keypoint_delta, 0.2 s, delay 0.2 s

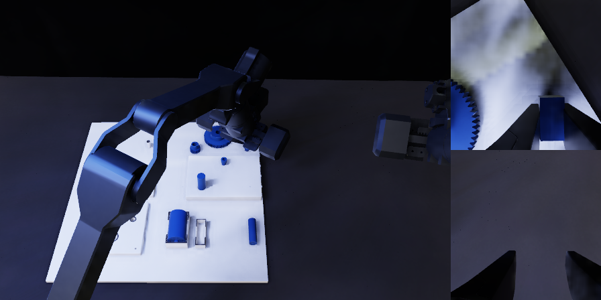R 314 493 441, 13 71 69, 98 0 -18, 28. L 44 674 604, 20 92 32, 86 -1 -52, 9. Camera 705, 0 76 65, 100 0 0

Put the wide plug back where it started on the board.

R500500500495500501504500499 L500501499533500480468500520
